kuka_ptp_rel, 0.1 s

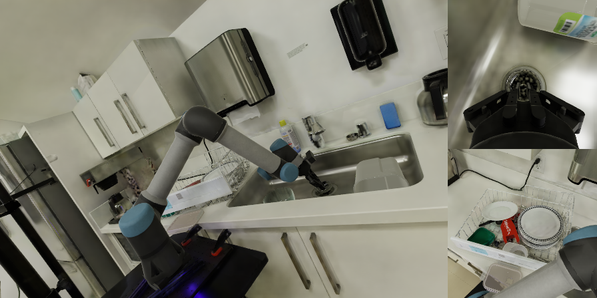R joints -208 -33 92 -167 -101 30, 690 -265 23, 19 -32 -93, -87 -50 -1, 16. Camera -191 -807 572, 63 76 -18, 63 -63 -45

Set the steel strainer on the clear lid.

GRIP(0.2)
